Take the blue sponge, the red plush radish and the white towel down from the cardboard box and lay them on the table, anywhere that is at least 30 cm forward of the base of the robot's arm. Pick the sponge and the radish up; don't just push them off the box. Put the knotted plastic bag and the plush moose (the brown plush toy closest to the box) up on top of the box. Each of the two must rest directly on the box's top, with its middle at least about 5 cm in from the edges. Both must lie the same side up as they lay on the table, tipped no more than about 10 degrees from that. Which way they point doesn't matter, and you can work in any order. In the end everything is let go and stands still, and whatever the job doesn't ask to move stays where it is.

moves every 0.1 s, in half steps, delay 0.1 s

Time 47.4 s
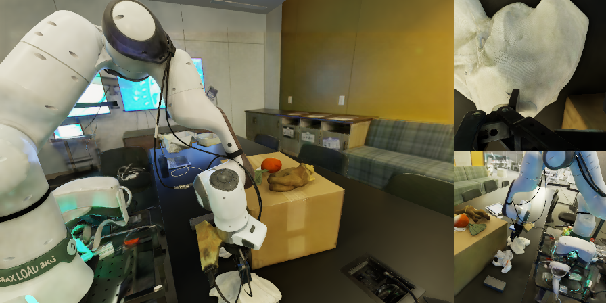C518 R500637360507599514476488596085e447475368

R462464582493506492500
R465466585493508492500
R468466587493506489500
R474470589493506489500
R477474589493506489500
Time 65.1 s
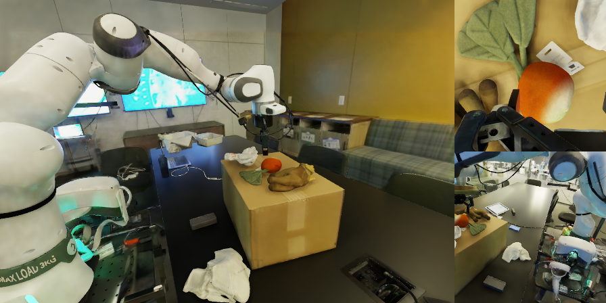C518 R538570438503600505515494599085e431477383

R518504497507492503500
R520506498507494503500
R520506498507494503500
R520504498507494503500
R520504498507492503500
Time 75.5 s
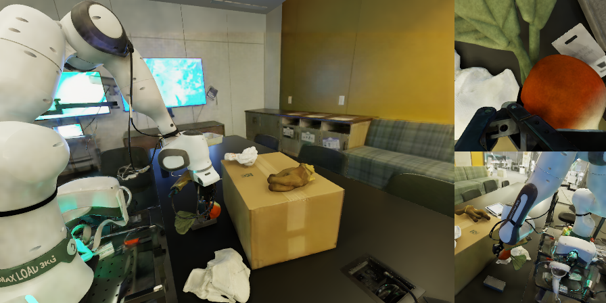C518 R476626410508600505522494597073e416469382

R551590526505504497490
R552586524505504497490
R552580524507504495490
R549562525505504494490
R545552524505504494490
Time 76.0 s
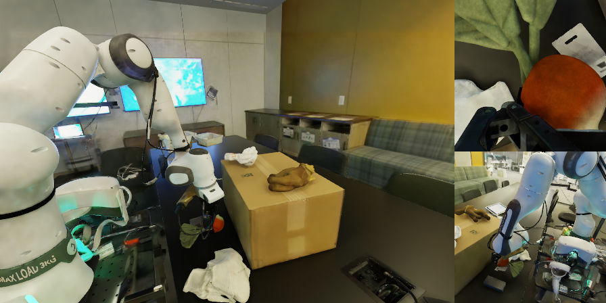C518 R478643410507600505522494597073e427481387

R542540524505504494490
R539532524505504494490
R539524522505504494490
R540518520505504494490
R540514517505504494490
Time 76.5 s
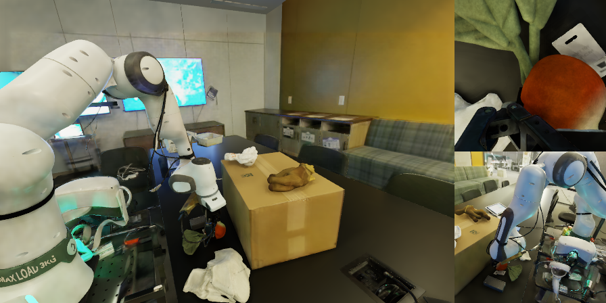C518 R478651412507600505522494597073e432489389

R540508514505504494490
R540506514505504494490
R540508514505504494490
R539506516505504494490
R537504515504504495490
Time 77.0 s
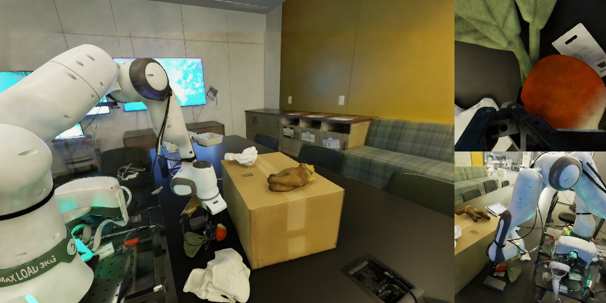C518 R479654412508600505522493597072e434491390

R536502513504502495490
R534500512504502495490
R532500511504502495490
R532500511504504495490
R532500511504504495490
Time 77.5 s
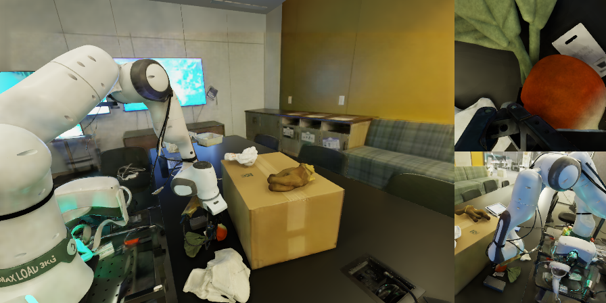C518 R480654413508600506522493597072e435492390

R529500508
R522500505
R512500502
hold
hold
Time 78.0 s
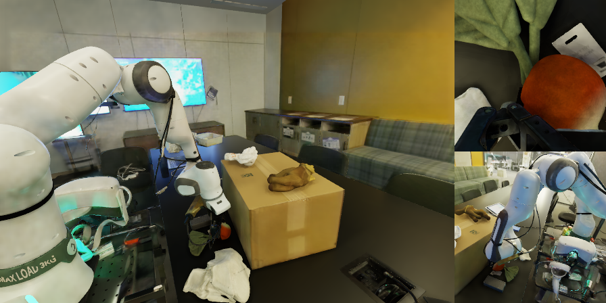C518 R484654414510599507523491597072e436493389

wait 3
R497500497
R497500497
hold
R497500497
R497500497
R497498497500500500514
R497498497500500500513
R497498497500500500513
R498498499500500500507
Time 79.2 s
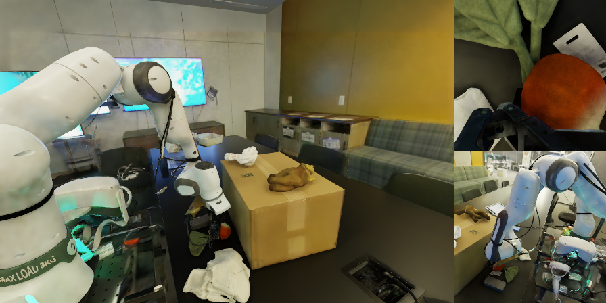C518 R484655414510599507523491597085e436493389

R498466499
R497436497
R493408497
R488386496
R484386479500504503500
